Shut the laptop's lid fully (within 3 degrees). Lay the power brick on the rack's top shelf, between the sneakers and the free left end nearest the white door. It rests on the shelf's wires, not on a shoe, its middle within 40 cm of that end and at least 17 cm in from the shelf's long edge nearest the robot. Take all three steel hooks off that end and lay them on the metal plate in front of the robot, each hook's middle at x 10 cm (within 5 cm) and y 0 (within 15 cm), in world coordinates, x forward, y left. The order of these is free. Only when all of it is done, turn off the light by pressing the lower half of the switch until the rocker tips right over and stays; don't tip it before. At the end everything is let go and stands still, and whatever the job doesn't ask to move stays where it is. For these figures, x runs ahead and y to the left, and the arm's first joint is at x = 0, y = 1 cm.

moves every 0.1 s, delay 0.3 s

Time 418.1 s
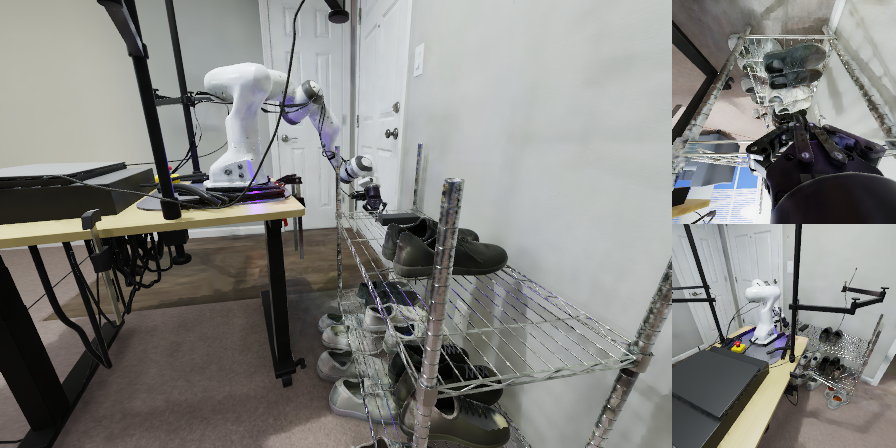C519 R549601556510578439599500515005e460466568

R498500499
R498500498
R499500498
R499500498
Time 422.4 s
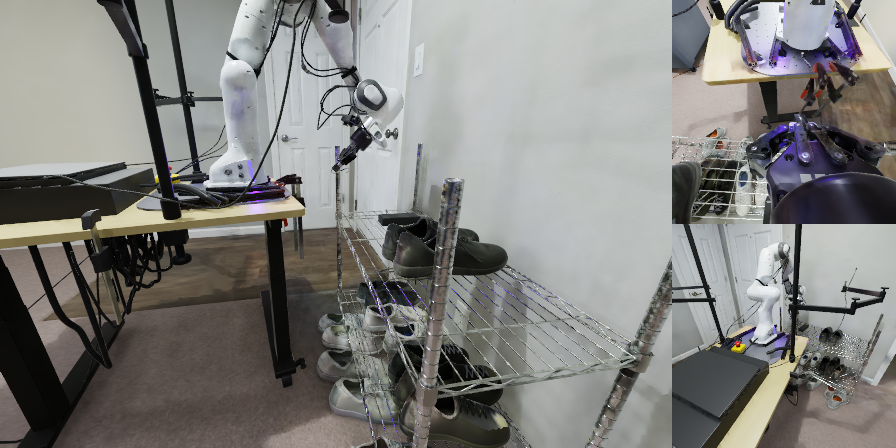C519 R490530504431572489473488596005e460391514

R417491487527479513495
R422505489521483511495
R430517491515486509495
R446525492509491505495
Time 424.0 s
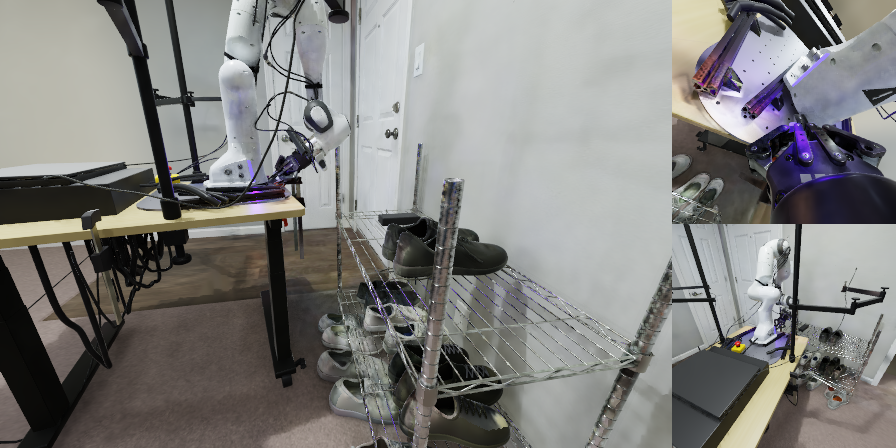C519 R436541497419557488450443566005e457388511

R505505499
R506505499
R505505499
R505504500
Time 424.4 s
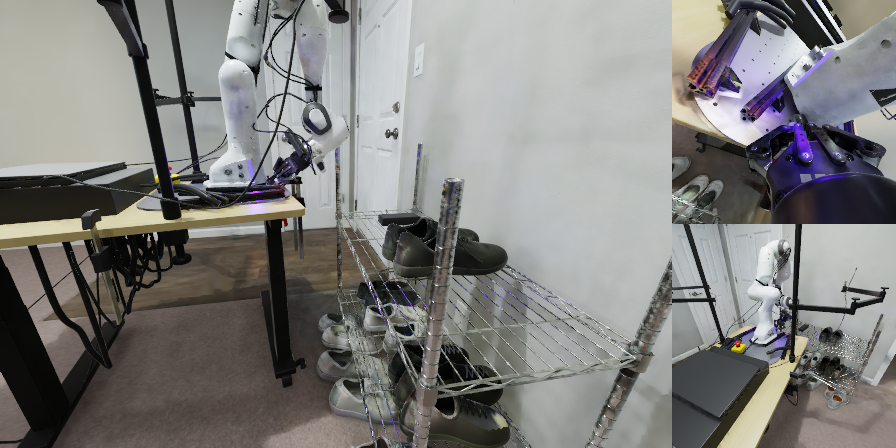C519 R435542496418557488451443566005e459389511

R505503500
R504502501
R502501500
hold
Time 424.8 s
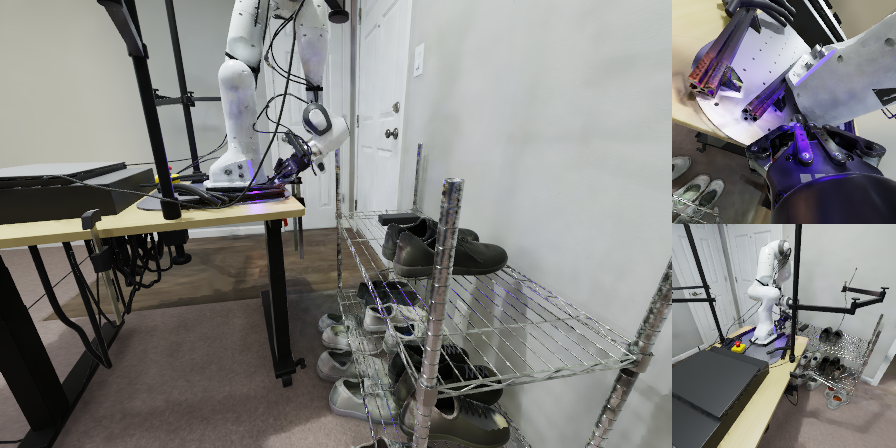C519 R436543496418557489452443566005e459390511

hold
hold
hold
hold
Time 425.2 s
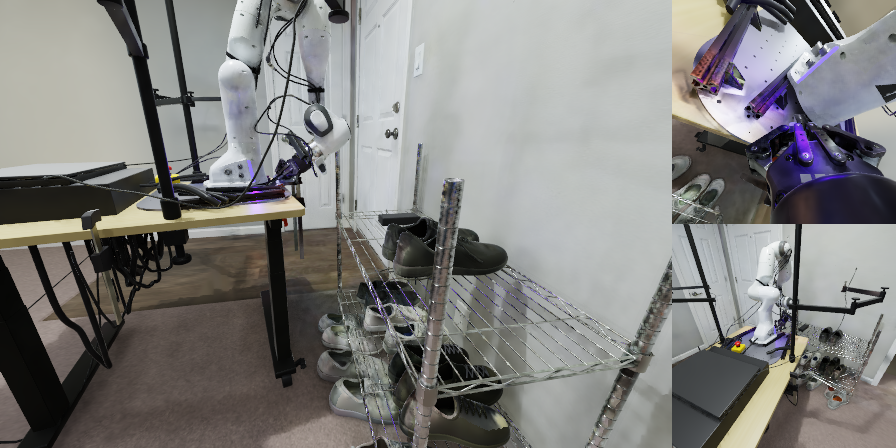C519 R436543496418557490452443566005e461390511

hold
hold
hold
hold
R500498501
R500498501
R500498501
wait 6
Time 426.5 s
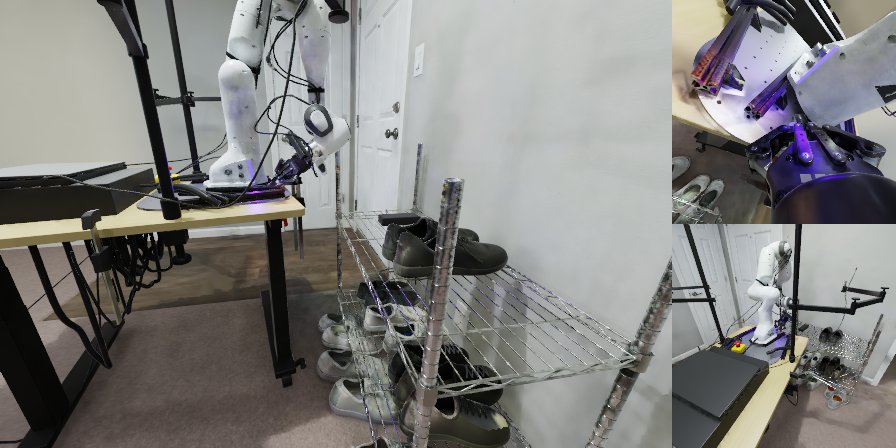C519 R436543496418556490452442566005e461390511

hold
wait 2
R499500500500500500514
R499500500500500500510
R499500500500500500508
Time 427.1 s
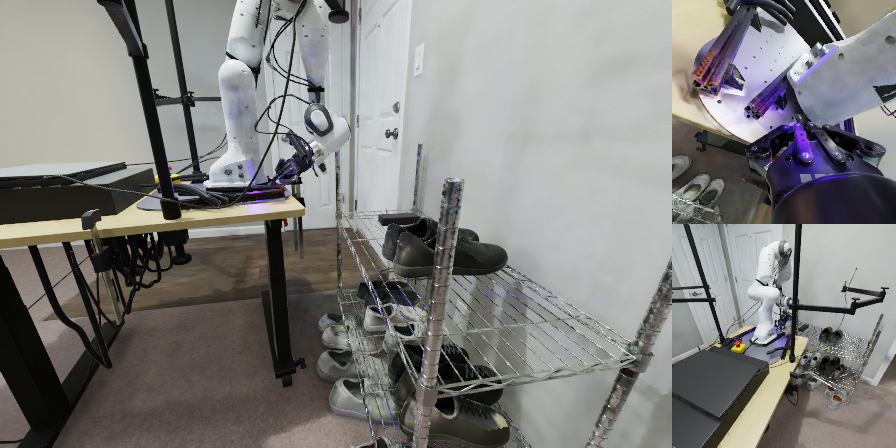C519 R437543496418557490452442566005e460390511

hold
hold
hold
hold
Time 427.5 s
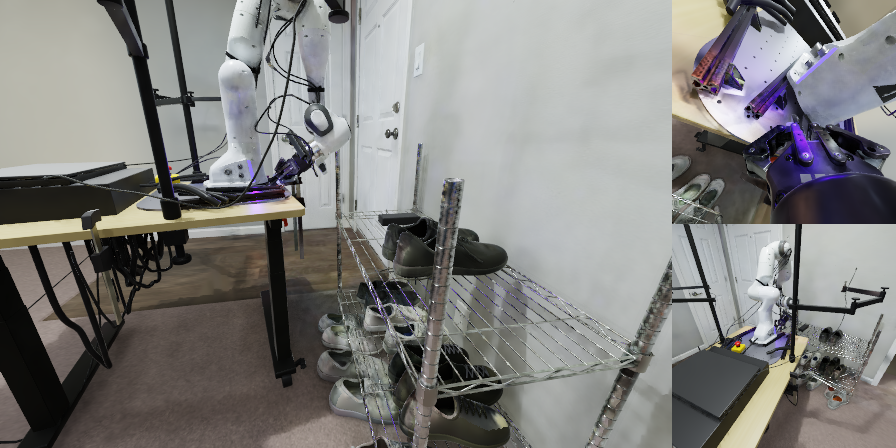C519 R437543496418556490452442566014e460390511

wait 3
R505495500
R509490501
R520479502
R529471502499501499500
R546463503497503497500
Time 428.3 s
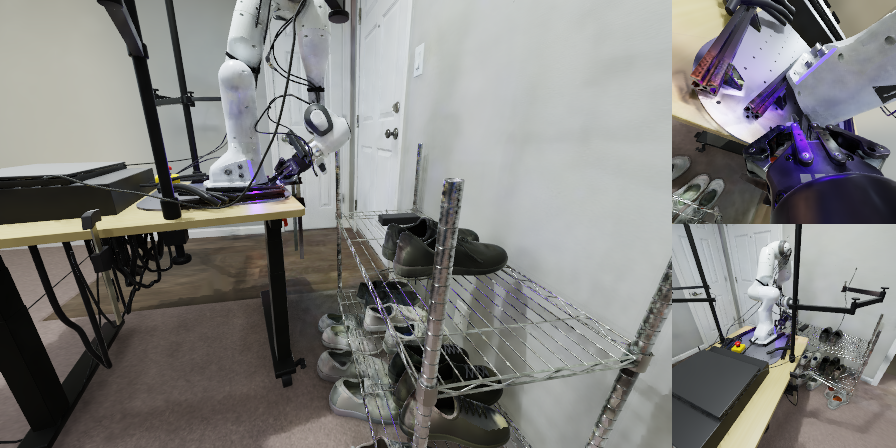C519 R437542496418556490452442566014e459389510

R558458502495505495500
R572459503489508492500
R581463503485511491500
R583479503478515489505
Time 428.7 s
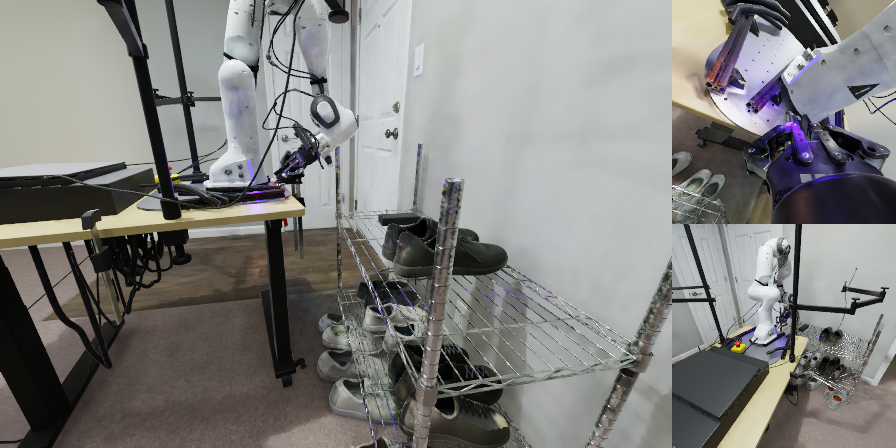C519 R446533499418557494454442567014e453386508

R582494504474518489505
R579508505471520489506
R577518507469521490500
R577525508468522490500
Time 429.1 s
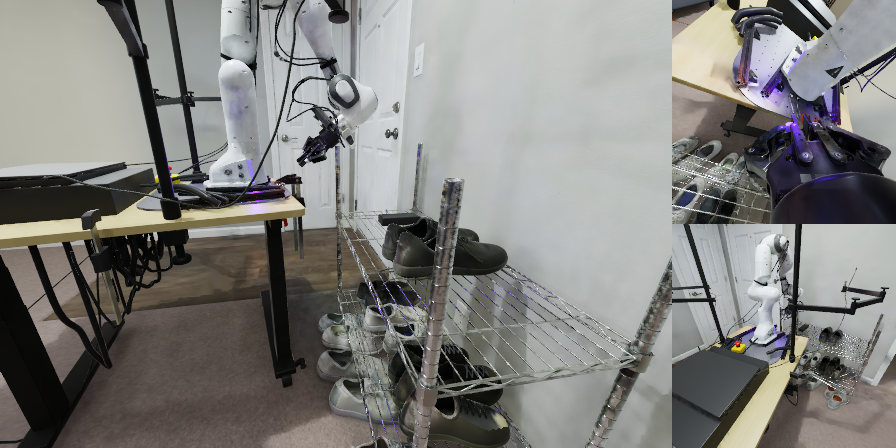C519 R470524501426567495458459581019e449383507

R578530508468523490500
R580533508468523489505
R581534507468523489500
R580535509469523488505
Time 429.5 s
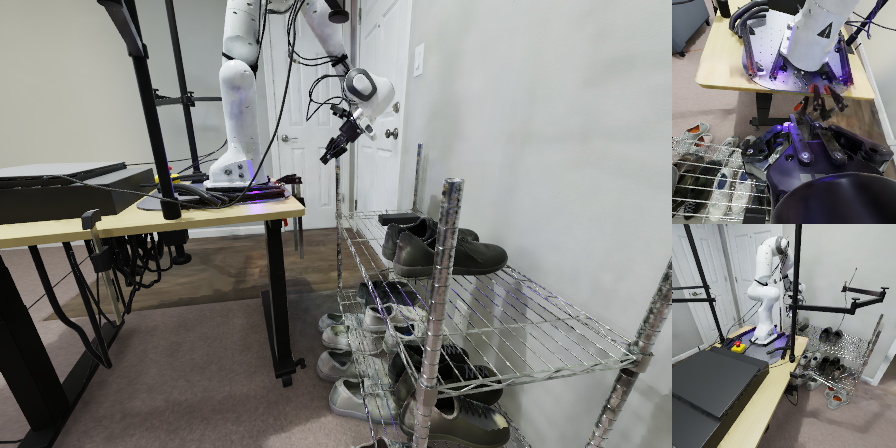C519 R491525505434574491474488596022e455387511

R580536512469523487500
R576538519471524485505
R573540524472524483500
R566543531474524481500
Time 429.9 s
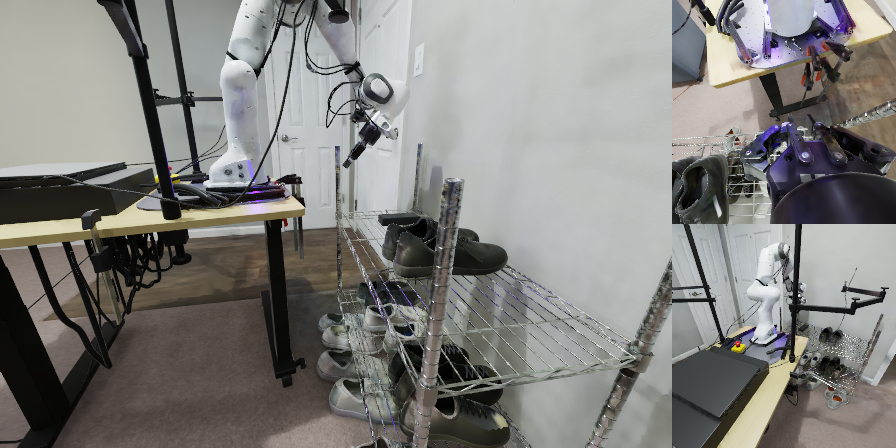C519 R510529508440579485494515599028e463394517

R561544537475524479500
R554546544477523477500
R549547549479523475500
R543549555482522473500
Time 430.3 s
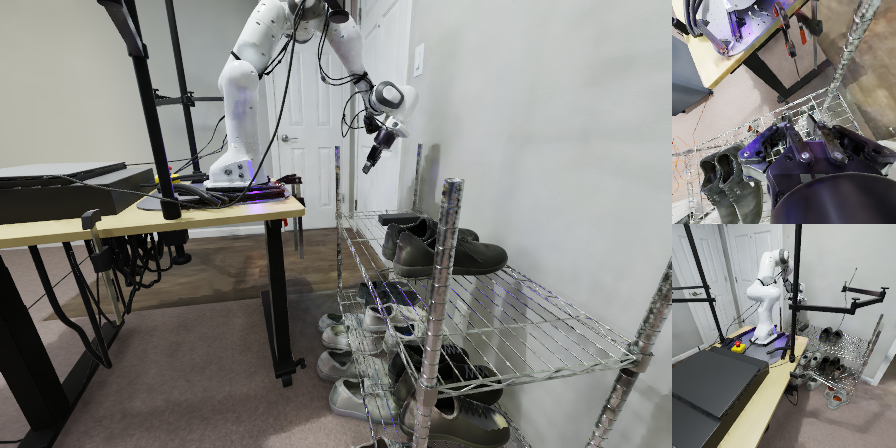C519 R529536517450584478523537590031e470403525

R538549559483521471500
R534549561484521470500
R531549563485521470500
R531550562486520470500
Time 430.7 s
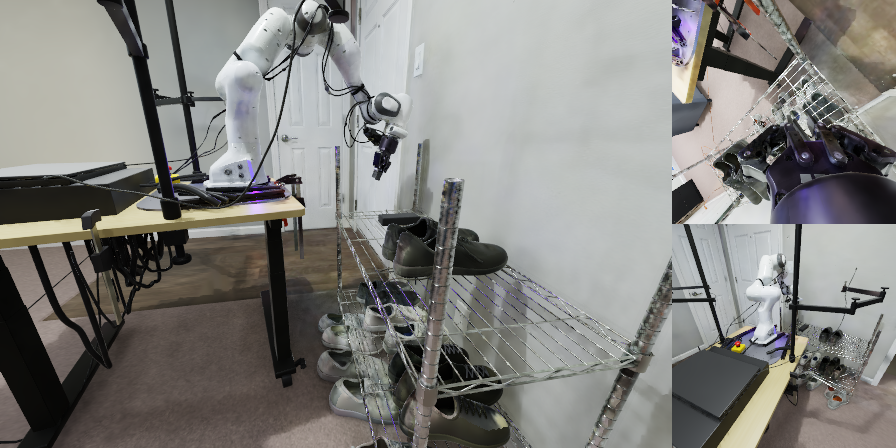C519 R543547536470591471556541572031e471411538

R531552561486520470500
R530557552484521470500
R528563545483522471500
R524566532483520474500
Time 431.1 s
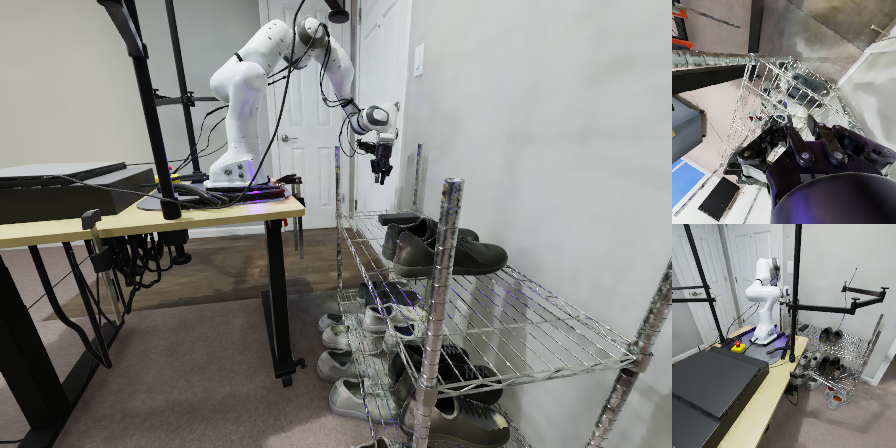C519 R550556557491593464580528553031e466421552

R521568521483519478500
R516562509485516483500
R513555502488513487500
R510545498490510491500
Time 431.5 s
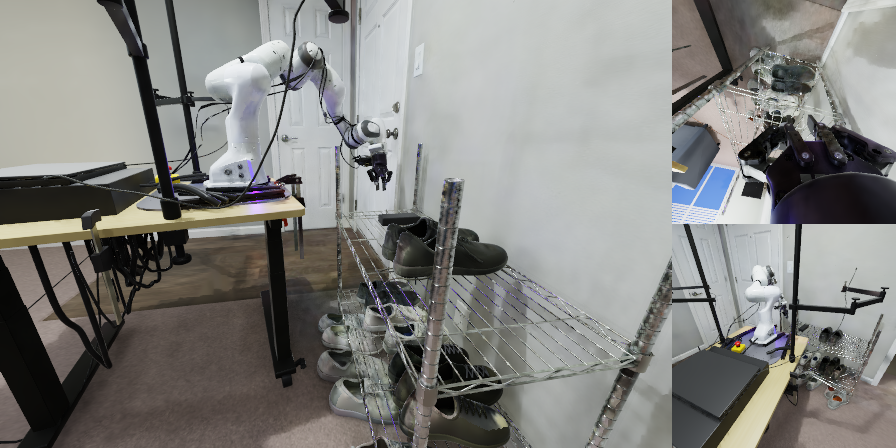C519 R554568570506587452594511531031e462437564

R506538497492508494500
R504532497494506496500
R502529498495505497500
R501526496496504498500
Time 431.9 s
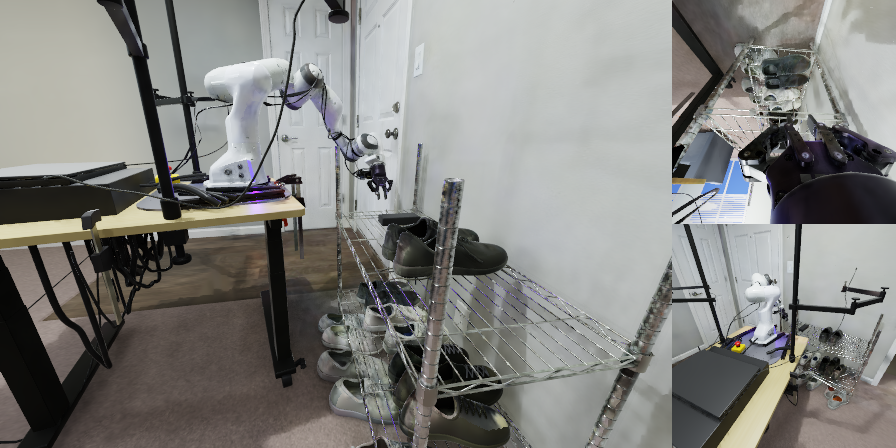C519 R557578571510581443598502519031e462453567

R500524495497502499500
R499522494
R498521493
R498520493
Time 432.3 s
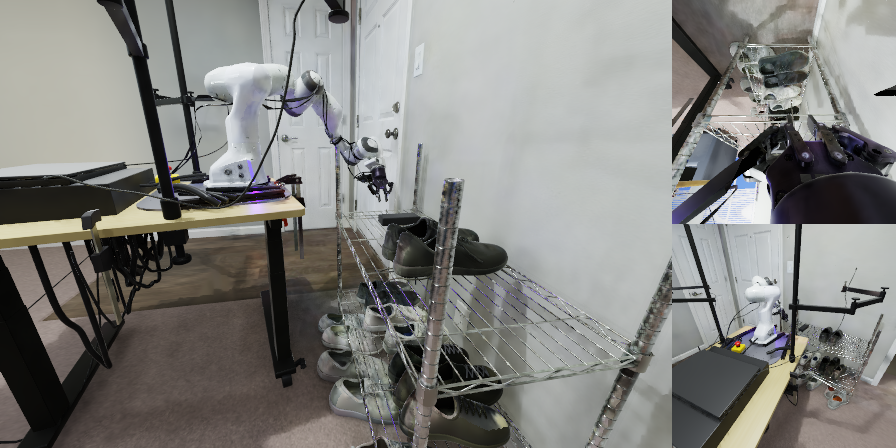C519 R558580572510579440599499516031e462458567

R497520493
R498518494
R498514496
R499508500
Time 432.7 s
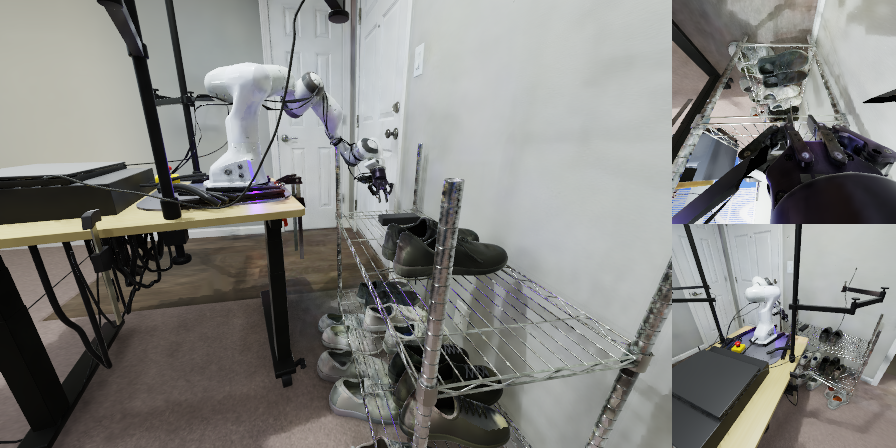C519 R558582572510579439599499515031e462460567

R499502502
R499498503
R499497502
R498498501
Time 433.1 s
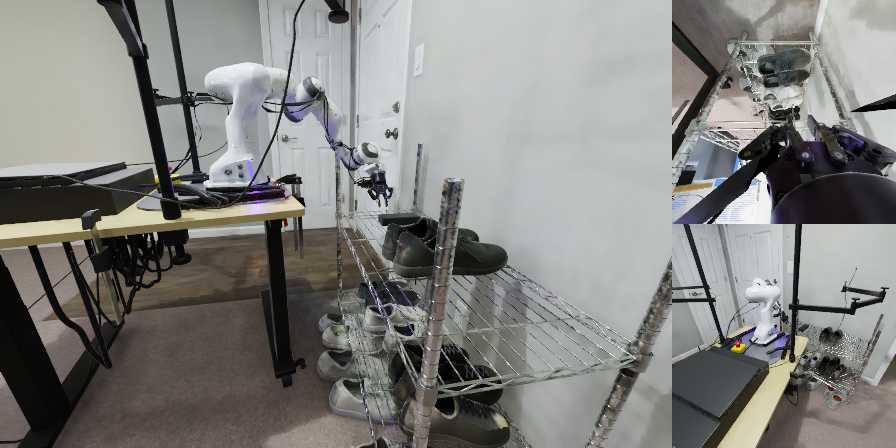C519 R558586570510578438599499515031e463464567

R498498500
R497499499
R497499500
R497498500
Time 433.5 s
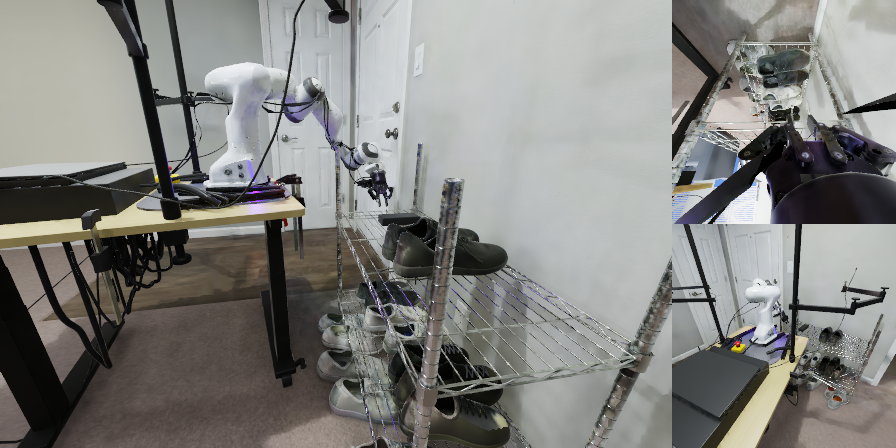C519 R558586571510578439599499515031e463464566

R498498500
R498498499
R498498498
R498499498
R499499498
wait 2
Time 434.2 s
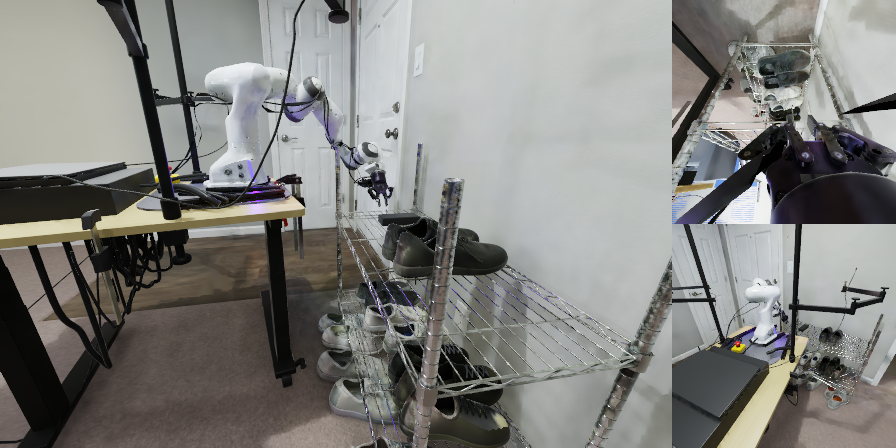C519 R557585571509579439599500515031e463463566

hold
hold
hold
R502505497
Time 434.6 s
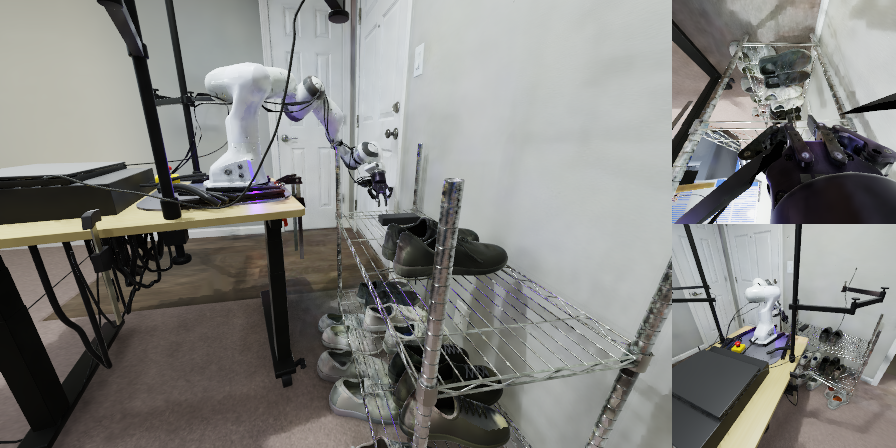C519 R557585570509579439599500514031e463463566

R502511492
R504523483
R507534475
R509538473
R510537474
R509531481
R509524488e511517488
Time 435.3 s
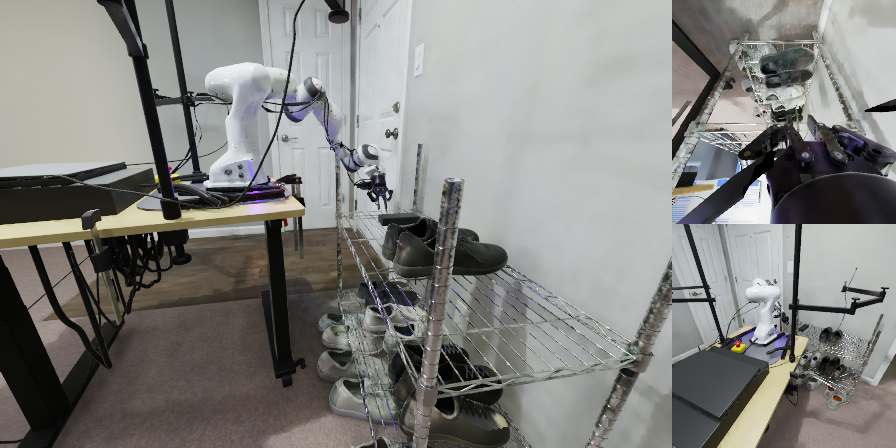C519 R557591565508578438599500513031e464465566

R508519494e511514488
R510516495
R511511497
R511508499
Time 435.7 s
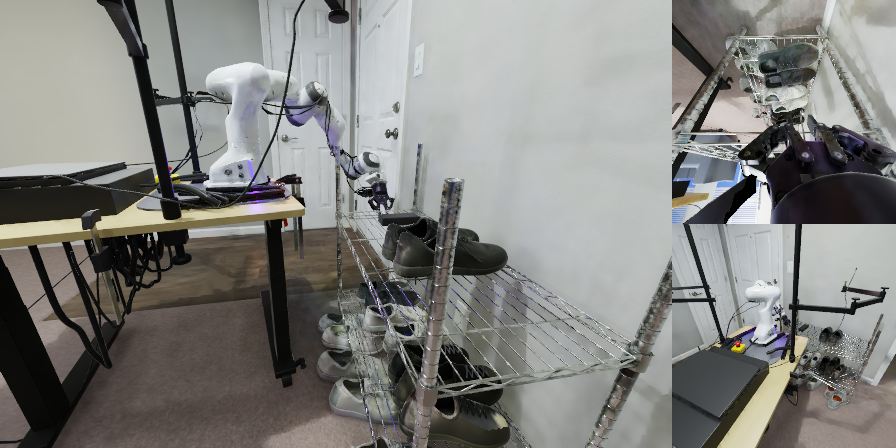C519 R557598559508579439599501514031e466468564

R510507500
R509507501
R509507500500499498468
R509507500500499498468
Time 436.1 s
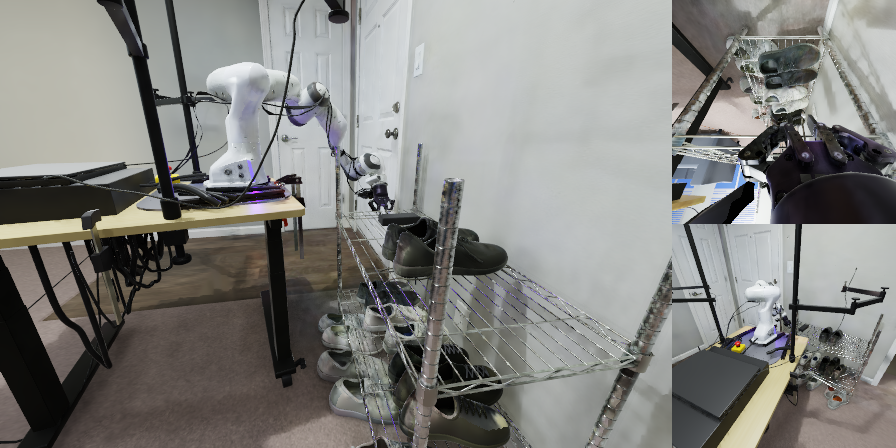C519 R557599558507579439599502514031e468469562

R508507499500499498471
R506506499500500498481
R504504500499500499490
R501503501500500500495
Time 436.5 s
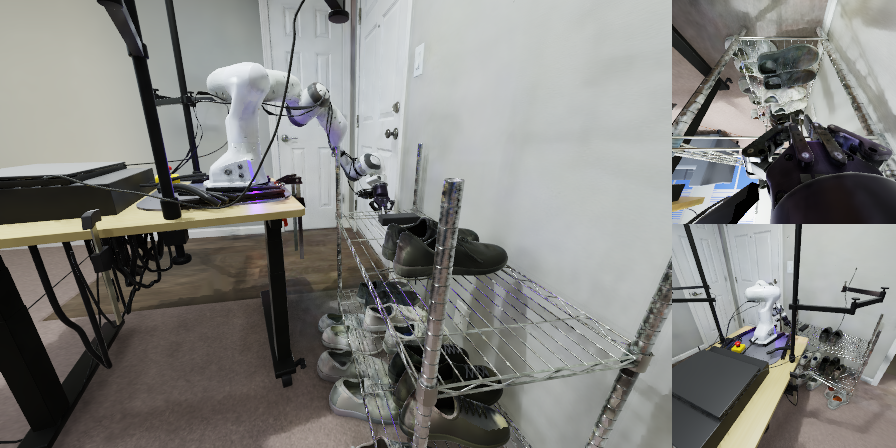C519 R558600558508579439599501514010e468470562

R499503500500500500495
R498503500500500500495
R497503500
R497502500
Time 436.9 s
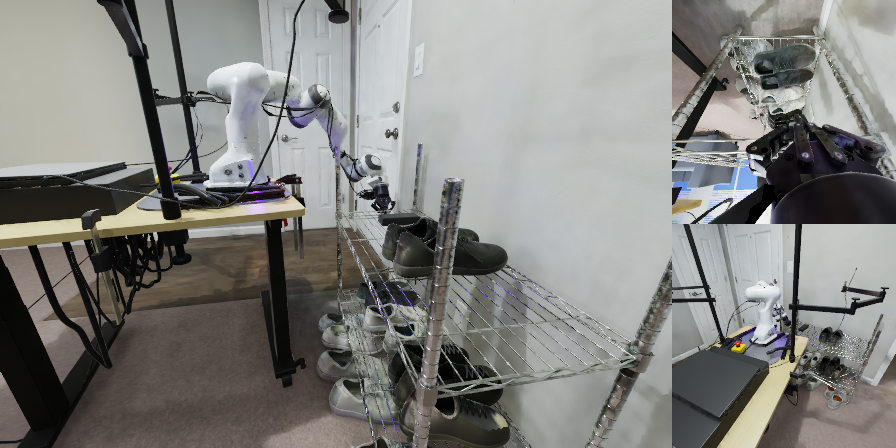C519 R560600558509579439599499515005e469470561

R497502500
R497502500
R497502500
R497502500
R497502500
R497502500
R497502500
R497502500
R497502500
R497502500
R497497502
R497491504
R496482507
R496474510
R494460518500499501495
R493447523
R491438523502495506495
R488432521505490510495
R484429508507485516495
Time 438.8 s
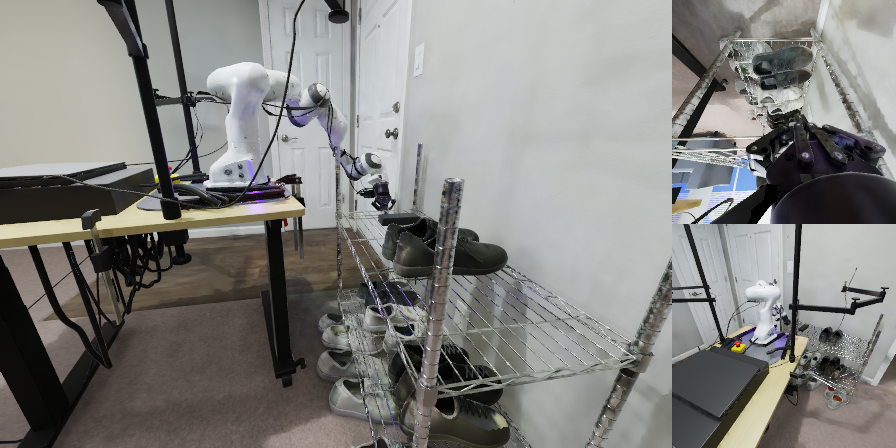C519 R561596562511579440599498515005e468467562

R482429498510482520495
R475434481512480526495
R468438468514479530495
R462445452515479533495
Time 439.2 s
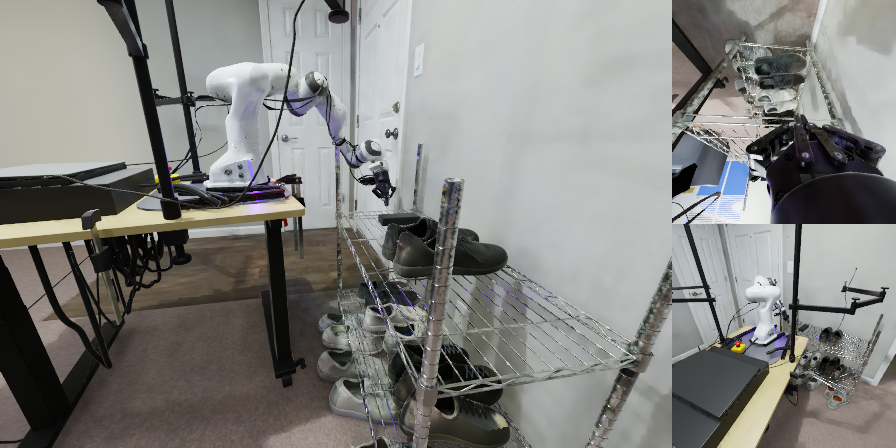C519 R562579569511583446596504527005e467453563

R458450442515479535495
R454453436515479535495
R450455434514479536495
R449455435514480536495
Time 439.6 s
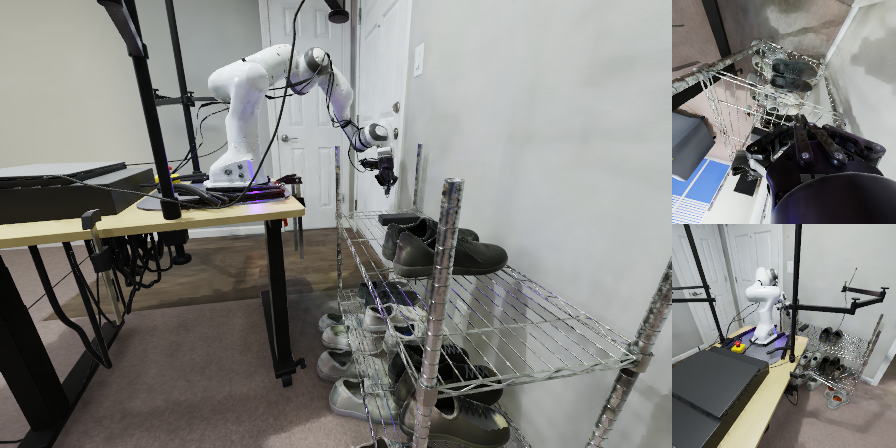C519 R559566558496590456585526546005e471435555

R449455437514480536495
R449456441515479535495
R448457444516478534495
R443459449518477532495
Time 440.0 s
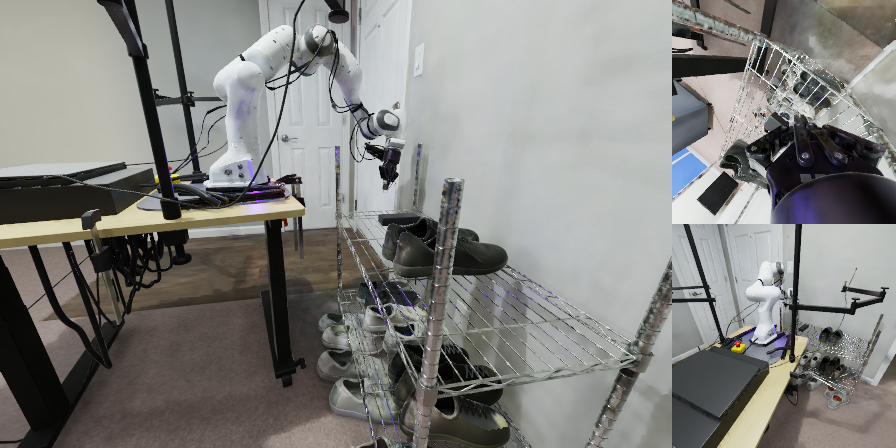C519 R551556537473589464563545564005e477422541

R439460453519477531495
R433462459521476528495
R429462464523476527495
R423463471525476524495
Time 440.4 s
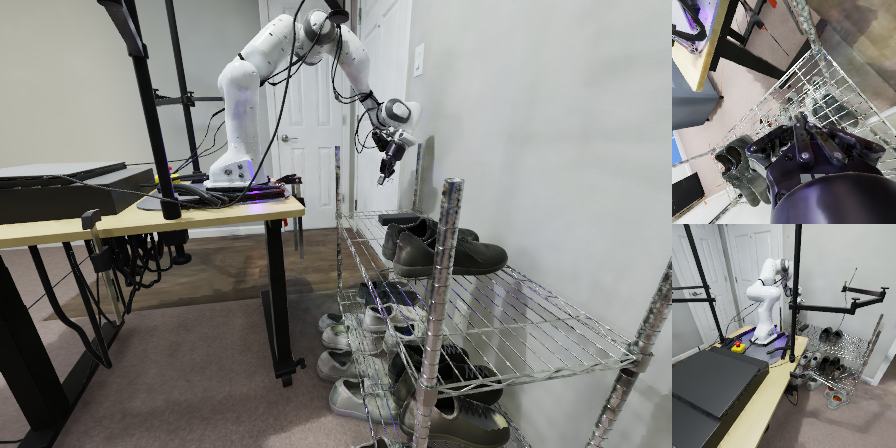C519 R541546518452582468532550581005e479416530

R418464476527476523495
R414465481529476520495
R410466484530476519495
R408466486530477518495
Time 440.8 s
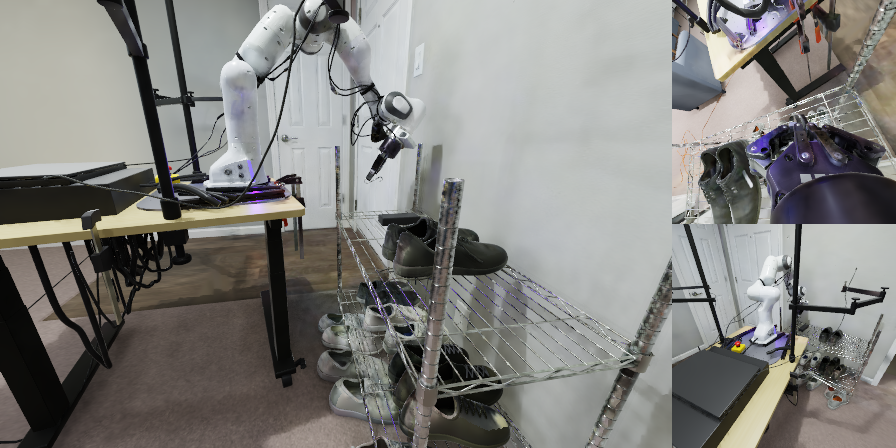C519 R525540507440575473502535594005e477408522

R407467487531477517495
R407467487531477517495
R407468487532477516495
R406469487531477516495
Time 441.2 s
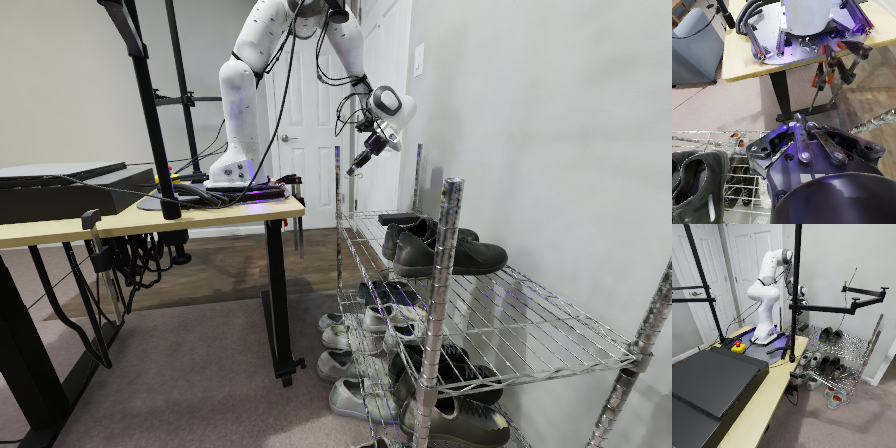C519 R505534501432570478476507597005e470399515

R405471487531478516495
R403481489529479516495
R401491492526480516495
R407505496520483513495
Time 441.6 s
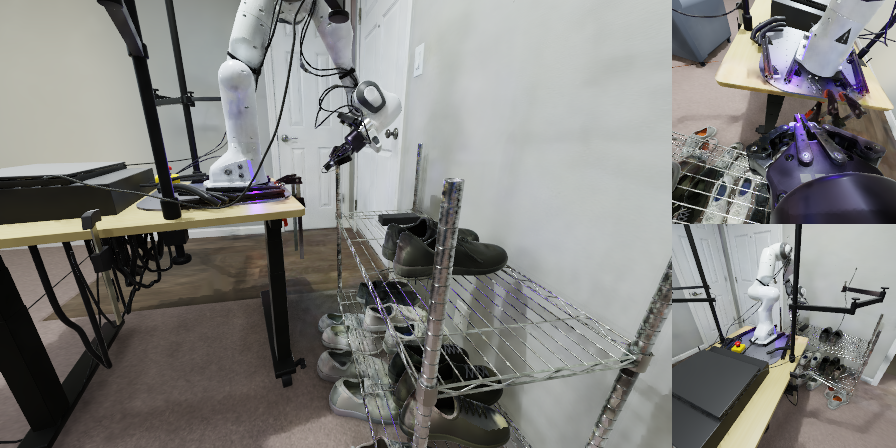C519 R483528496425563482457475587005e462391510

R416516499515486509495
R431521499511490506495
R443521498508493504495
R456519496506495503495
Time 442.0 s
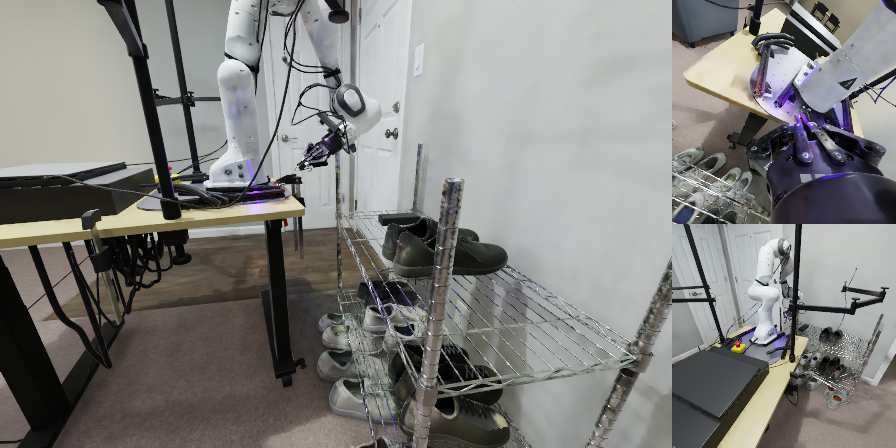C519 R459529493419555480450452572005e457388508

R464518496504497502495
R471515496503498502495
R474512497503498502495
R476509497503498502495
